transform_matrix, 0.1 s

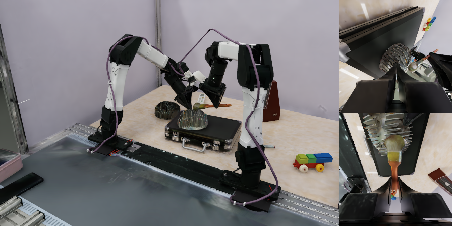R 255 -73 179, 7 25 -97, 100 5 9, 18. L 291 60 117, -1 -72 -69, 1 -69 72, 0. Camera -836 -459 670, 79 44 -42, 49 -87 0
right matrix: -0.068 0.995 0.072 0.255 0.967 0.048 0.252 -0.073 0.247 0.087 -0.965 0.179; gripper: 0.018
left matrix: 1.000 0.005 -0.008 0.291 -0.002 -0.689 -0.724 0.060 -0.009 0.724 -0.689 0.117; gripper: 0.000

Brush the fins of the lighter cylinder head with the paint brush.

right matrix: -0.075 0.996 0.056 0.284 0.979 0.063 0.195 -0.075 0.190 0.069 -0.979 0.164; gripper: 0.000
left matrix: 1.000 0.010 -0.012 0.288 -0.001 -0.723 -0.691 0.065 -0.016 0.691 -0.722 0.105
